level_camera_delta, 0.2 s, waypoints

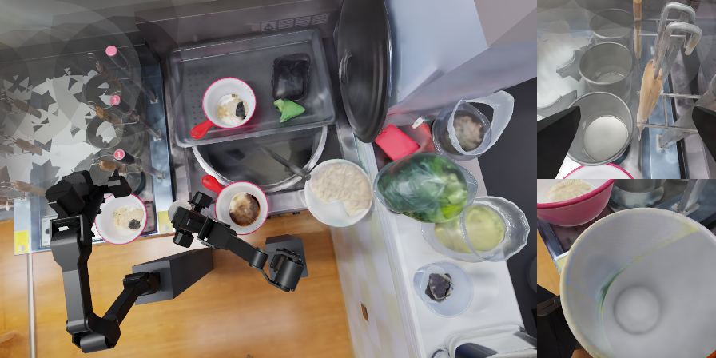R -300 1072 49, -65 70 29, 41 1 91, 76. L -491 865 151, -15 64 75, 98 0 19, 85. Camera 1146, 0 99 16, 100 0 0

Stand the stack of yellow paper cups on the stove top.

R500500500500500500497 L500500500
